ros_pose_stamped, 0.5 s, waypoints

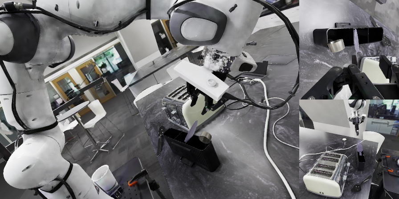R 503 -75 259, -33 54 -77, -16 77 61, 43. Camera 304 -536 522, 14 94 -30, 84 -27 -47
pose: {position: {x: 0.5025, y: -0.0755, z: 0.2595}, orientation: {x: 0.132, y: -0.932, z: -0.310, w: 0.132}}
gripper: {position: 0.0425}

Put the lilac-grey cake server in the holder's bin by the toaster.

pose: {position: {x: 0.4777, y: -0.0287, z: 0.1826}, orientation: {x: 0.127, y: -0.936, z: -0.302, w: 0.131}}
gripper: {position: 0.0419}
